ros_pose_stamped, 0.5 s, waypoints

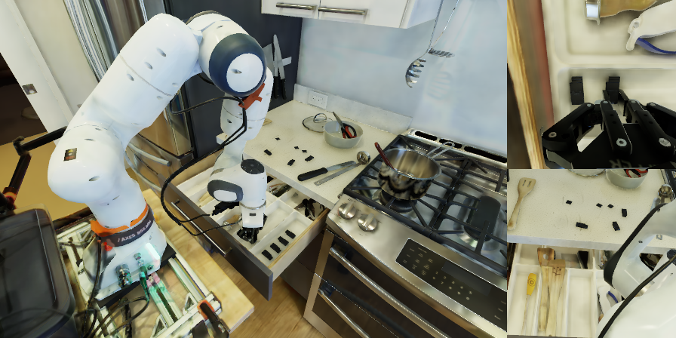R 326 -124 -138, -1 1 -100, 100 -2 -1, 18. Camera -77 -525 638, 56 55 -62, 69 -72 -1
pose: {position: {x: 0.3262, y: -0.1239, z: -0.1380}, orientation: {x: -0.715, y: -0.699, z: -0.001, w: 0.006}}
gripper: {position: 0.0177}

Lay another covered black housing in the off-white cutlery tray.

pose: {position: {x: 0.3232, y: -0.1278, z: -0.1374}, orientation: {x: -0.712, y: -0.703, z: 0.000, w: 0.002}}
gripper: {position: 0.0000}
